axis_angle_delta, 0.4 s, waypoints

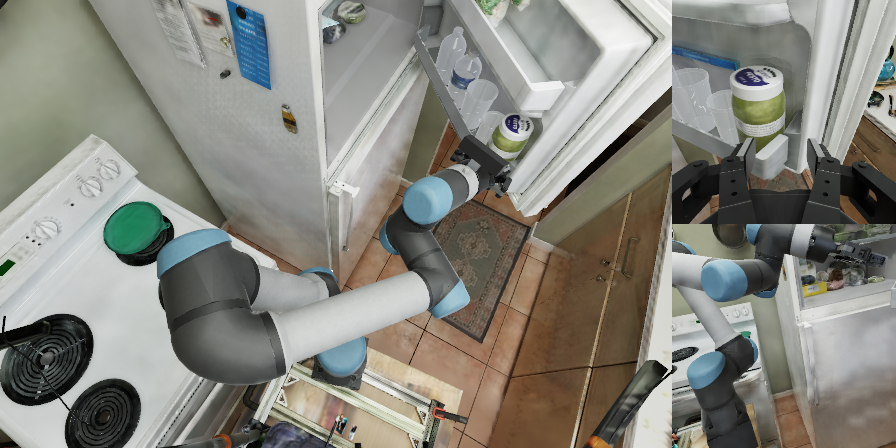R 425 -255 432, 72 -56 -41, -61 -79 2, 46. Camera -115 -13 1074, 44 10 -89, 22 -98 0

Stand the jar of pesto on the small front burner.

position: 5.3 3.5 3.1; rotation: -0.22 -0.28 -0.93 15.6; gripper: 4.6
